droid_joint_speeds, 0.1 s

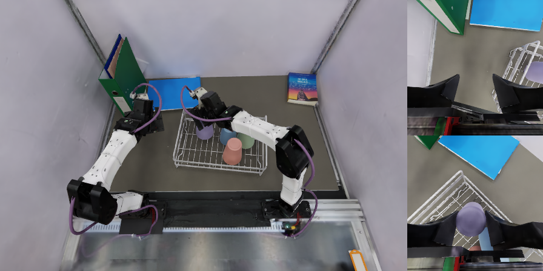R joints 45 107 87 -20 5 3, 374 47 153, 59 47 -66, 62 -78 0, 68. L joints -14 71 62 -41 -21 -19, 315 282 181, 65 21 -73, 25 -97 -6, 86. Camera -163 8 944, 49 4 -87, 0 -100 -4

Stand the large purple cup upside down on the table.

[-0.02, 0.03, 0.22, -0.24, -0.05, 0.03, 0.53, 0.00, 0.00, 0.00, 0.00, 0.00, 0.00, 0.00]
